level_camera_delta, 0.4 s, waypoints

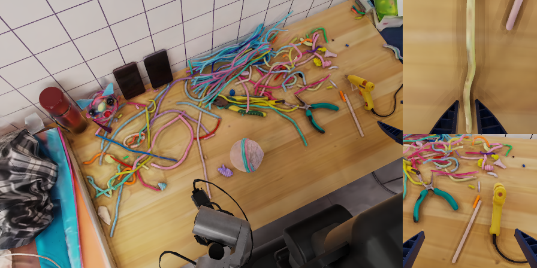R 574 929 361, -53 57 63, 78 3 63, 102. L 40 1054 40, -3 100 5, 84 0 54, 18. Camera 1073, 0 95 31, 100 0 0

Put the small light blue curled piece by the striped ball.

L500490500500500500504
